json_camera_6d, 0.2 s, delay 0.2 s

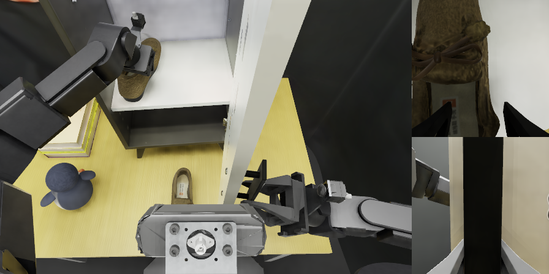R 72 95 405, -93 -28 -24, 13 -85 52, 30. L -178 -194 682, 11 8 99, 97 22 -13, 51. Camera 886, 1 -52 -85
{"right": {"position": [0.072, 0.095, 0.405], "rotation": [0.347, -0.449, -0.823, 0.128, -0.847, 0.516], "gripper": 0.030}, "left": {"position": [-0.178, -0.194, 0.682], "rotation": [0.230, -0.972, 0.057, 0.967, 0.221, -0.128], "gripper": 0.051}}

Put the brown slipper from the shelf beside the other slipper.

{"right": {"position": [0.072, 0.095, 0.408], "rotation": [0.345, -0.448, -0.825, 0.133, -0.846, 0.516], "gripper": 0.000}, "left": {"position": [-0.170, -0.188, 0.696], "rotation": [0.242, -0.968, 0.068, 0.963, 0.232, -0.135], "gripper": 0.051}}
